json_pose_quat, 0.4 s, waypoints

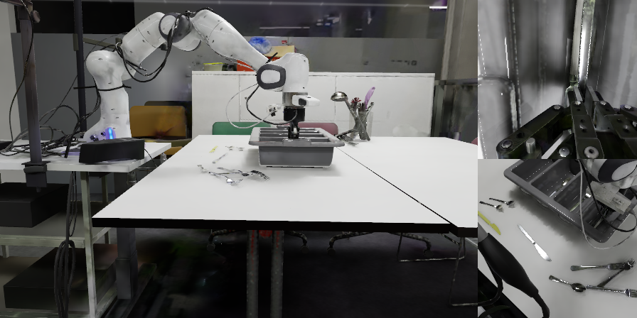R 720 -189 52, -1 0 -100, -2 100 0, 10. Camera 607 -1456 266, -6 98 -18, 100 6 0
{"arm": {"position": [0.720, -0.189, 0.052], "rotation": [0.007, 0.009, -1.000, -0.002], "gripper": 0.010}}

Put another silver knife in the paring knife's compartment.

{"arm": {"position": [0.724, -0.190, 0.051], "rotation": [-0.002, 0.009, -1.000, 0.000], "gripper": 0.000}}
